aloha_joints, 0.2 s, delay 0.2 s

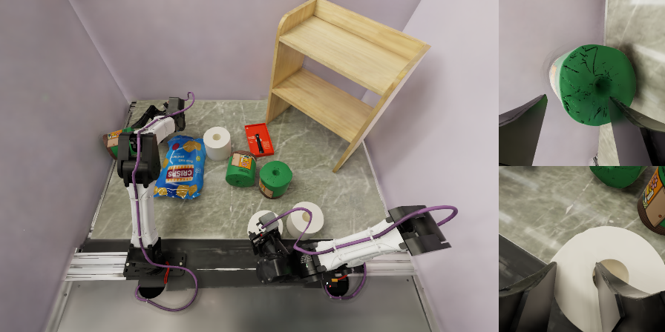R joints 100 70 28 -5 62 43, 89 -33 101, 81 47 -34, 50 -86 1, 41. L joints -4 135 104 -26 -65 30, 504 431 102, 30 88 -36, -3 -37 -93, 70. Camera -121 11 857, 52 -3 -86, -2 -100 2
[-0.078, 2.355, 1.807, -0.455, -1.134, 0.525, 0.81, 1.745, 1.224, 0.487, -0.088, 1.089, 0.758, 0.48]

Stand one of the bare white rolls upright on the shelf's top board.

[-0.078, 2.355, 1.804, -0.455, -1.133, 0.525, 0.80, 1.747, 1.119, 0.643, -0.373, 1.068, 0.774, 0.00]
